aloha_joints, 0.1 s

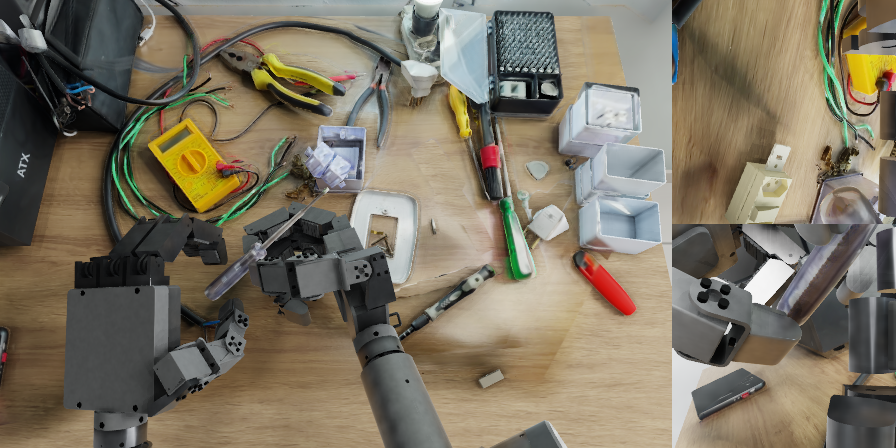R joints -108 115 -139 105 127 46 115, 411 30 152, -3 99 15, -55 -14 83, 7, tips -60 -80 124, -63 -102 126, -32 -97 101, -5 -90 64. L joints -81 -98 -32 90 114 -60 67, 399 66 130, 30 -54 -79, 89 45 4, 37, tips -58 86 125, -62 130 122, -39 154 127, -11 105 32. Camera 294 -68 619, 33 2 -94, 1 -100 -2
[-1.422, -1.717, -0.562, 1.563, 1.987, -1.045, 1.169, 0.29, -0.058, 0.086, 0.125, -0.062, 0.130, 0.122, -0.039, 0.154, 0.127, -0.011, 0.105, 0.032, -1.885, 2.007, -2.431, 1.824, 2.214, 0.799, 2.000, 0.06, -0.060, -0.080, 0.124, -0.063, -0.102, 0.126, -0.032, -0.097, 0.101, -0.005, -0.090, 0.064]

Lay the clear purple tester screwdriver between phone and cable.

[-1.422, -1.717, -0.562, 1.563, 1.987, -1.045, 1.169, 0.29, -0.058, 0.087, 0.125, -0.062, 0.130, 0.122, -0.039, 0.153, 0.127, -0.011, 0.105, 0.032, -1.885, 2.007, -2.431, 1.824, 2.214, 0.799, 2.000, 0.03, -0.060, -0.079, 0.125, -0.063, -0.102, 0.126, -0.032, -0.097, 0.101, -0.006, -0.090, 0.064]
